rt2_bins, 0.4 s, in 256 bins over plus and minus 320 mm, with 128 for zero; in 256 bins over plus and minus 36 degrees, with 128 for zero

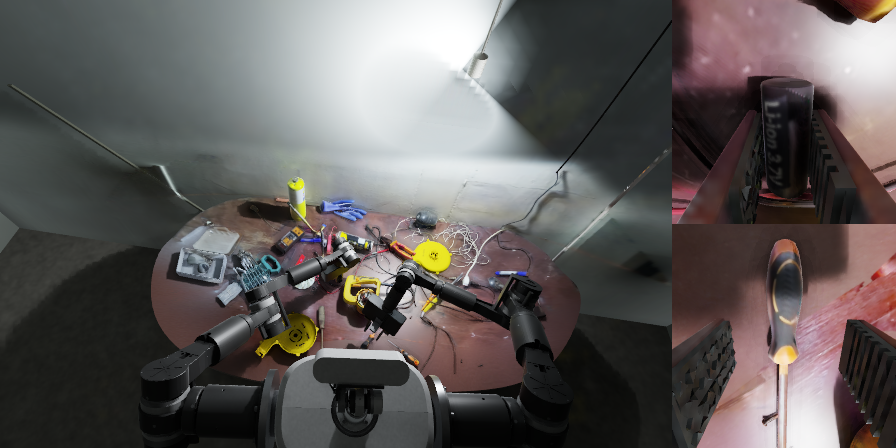R 328 -100 83, -33 28 -90, 60 80 3, 47. L 577 34 17, 1 0 -100, 57 -82 1, 18. Camera -97 49 1439, 55 0 -83, 3 -100 2

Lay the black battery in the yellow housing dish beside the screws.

0 128 128 128 128 128 128 104 129 128 135 128 128 128 226
